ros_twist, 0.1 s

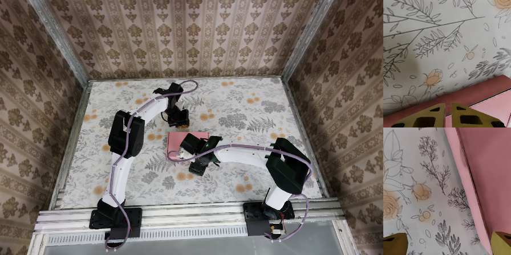R 208 -31 55, 23 12 -96, 91 -37 17, 62. L 400 18 50, -6 -45 -89, -5 -89 45, 0. Camera -146 25 935, 52 -3 -86, -5 -100 1

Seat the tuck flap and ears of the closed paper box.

right_twist: {linear: {x: 0.016, y: 0.018, z: -0.003}, angular: {x: -0.39, y: -0.33, z: 0.48}}
right_gripper: {position: 0.063}
left_twist: {linear: {x: 0.000, y: 0.000, z: 0.000}, angular: {x: 0.00, y: 0.00, z: 0.00}}
left_gripper: {position: 0.000}
